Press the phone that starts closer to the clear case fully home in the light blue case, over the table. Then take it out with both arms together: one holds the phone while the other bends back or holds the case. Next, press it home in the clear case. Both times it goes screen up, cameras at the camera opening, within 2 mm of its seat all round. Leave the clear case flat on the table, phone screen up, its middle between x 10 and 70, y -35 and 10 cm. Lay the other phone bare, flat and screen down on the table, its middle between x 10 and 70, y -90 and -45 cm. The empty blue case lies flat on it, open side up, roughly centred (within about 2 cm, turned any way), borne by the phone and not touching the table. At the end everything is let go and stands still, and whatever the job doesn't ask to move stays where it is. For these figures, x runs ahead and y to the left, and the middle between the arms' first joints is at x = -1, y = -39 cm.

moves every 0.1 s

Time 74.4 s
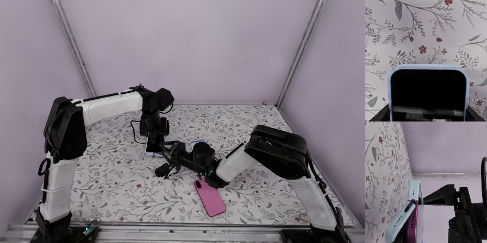C541 R476635366414500552499400499041 L469640387498596529600501503075

R500508499499500500494
R500508499499500500494
R500509499499500500494
R500508499499500500494
R500507499499500500494
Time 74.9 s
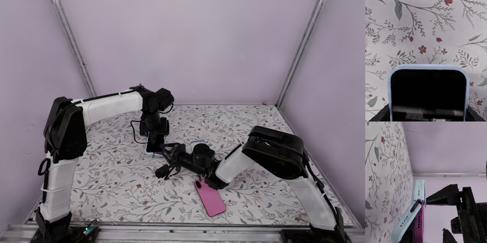C541 R476637366414500552499400498030 L469640387498596529600501503075

R500505499499500500494
R500504499499500500494
R500503499499500500494
R500503499499500500494
R500503499499500500494
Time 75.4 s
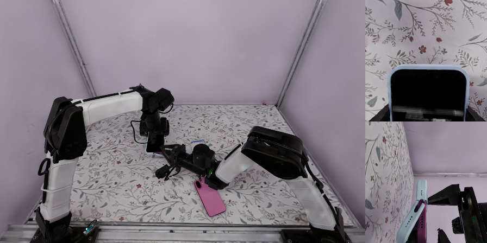C541 R476638366414500552499400499019 L469640387498596529600501503075

R500502499499500500494
R500502499499500500494
R500501499500500500494
R500500499500500500495
R500499499500500500495
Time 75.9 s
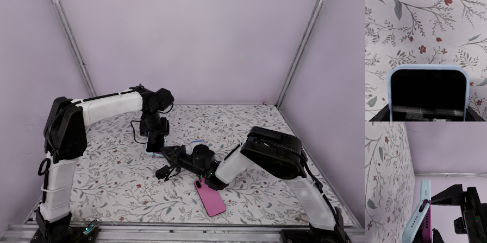C541 R476639366414501552498400499009 L469640387498596529600501502075

R500498500500500501495
R500498499500500501495
R500498499500500500495
R500498499500500500492
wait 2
R500498500
hold
R500494500496499500493
R500489500492499500493
R500485500489499500493
